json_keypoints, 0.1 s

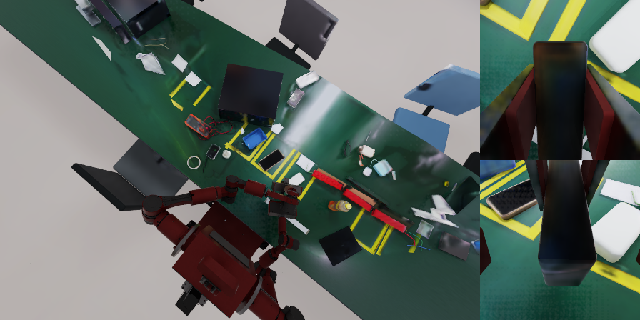R 488 -80 123, 75 44 -50, 51 -86 0, 92. L 534 -53 128, 18 11 -98, 49 -87 -1, 24. Camera 288 94 1472, 15 12 -98, 62 -79 0
{"right": {"points": [398.0, -132.1, 182.5, 459.5, -31.3, 122.4, 516.1, -128.0, 122.6]}, "left": {"points": [512.6, -66.5, 245.6, 544.9, -72.1, 128.1, 523.3, -34.2, 128.5]}}

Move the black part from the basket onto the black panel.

{"right": {"points": [401.1, -129.9, 180.2, 462.7, -29.1, 120.6, 519.1, -125.3, 120.6]}, "left": {"points": [512.7, -66.3, 245.5, 539.0, -61.6, 128.1, 529.1, -44.3, 128.3]}}
